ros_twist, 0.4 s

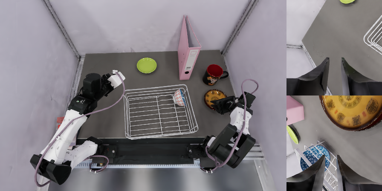R 256 -376 111, 67 11 -73, -69 -26 -67, 22. L 302 214 284, 82 -33 -46, -56 -61 -56, 24. Camera -154 16 964, 48 3 -88, 0 -100 -3

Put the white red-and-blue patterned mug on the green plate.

right_twist: {linear: {x: 0.099, y: 0.210, z: 0.084}, angular: {x: -0.20, y: -0.38, z: 0.81}}
right_gripper: {position: 0.022}
left_twist: {linear: {x: 0.000, y: 0.000, z: 0.000}, angular: {x: 0.00, y: 0.00, z: 0.00}}
left_gripper: {position: 0.023}
